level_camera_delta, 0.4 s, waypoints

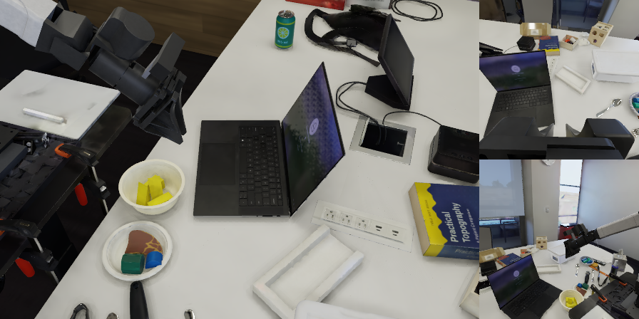R -114 557 617, 76 64 -12, -16 0 -99, 23. Camera 845, 0 71 70, 100 0 0

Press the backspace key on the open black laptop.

R526583526500494511491
